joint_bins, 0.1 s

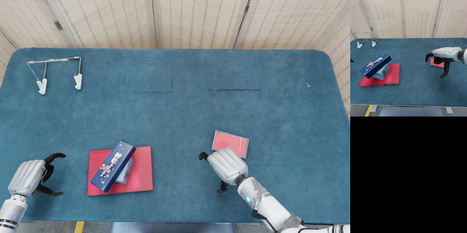R joints 43 -75 6 -117 -44 54 -48, 327 -126 103, -25 49 -84, 89 46 0, 104, tips -23 69 135, -35 161 135, -34 87 88, -48 86 75, -63 84 62. L joints -15 -73 0 -86 74 66 -26, 328 353 77, 12 -67 -73, 99 4 12, 105, tips 13 72 134, 26 168 135, 35 91 91, 42 91 65, 60 93 55. Camera 202 -11 863, 39 0 -92, 0 -100 1

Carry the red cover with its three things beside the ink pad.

136 124 130 134 135 121 129 255 128 128 128 128 128 128 128 128 128 128 128 128 128 128 128 127 127 128 130 126 125 126 255 128 128 128 128 128 128 128 128 128 128 128 128 128 128 128
